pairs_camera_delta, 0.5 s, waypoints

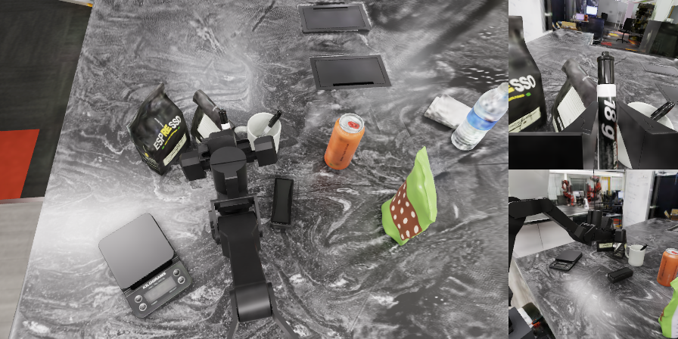R -57 -72 739, -11 -72 68, 98 -20 -5, 14. Camera 767, 1 -50 -87

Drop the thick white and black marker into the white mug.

position x=+85 y=-66 z=+11 rotation rx=+21.2 ry=-5.2 rz=+9.9 grip=-7
